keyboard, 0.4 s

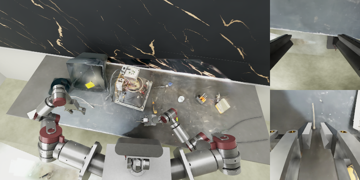R 81 1281 450, -37 89 27, 6 -26 96, 18. L -431 1068 434, 0 100 -2, 100 0 -6, 82. Camera 1308, 0 85 52, 100 -1 0

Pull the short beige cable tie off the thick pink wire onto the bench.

R> d1 r29 w2 i2 q2 l2 x9
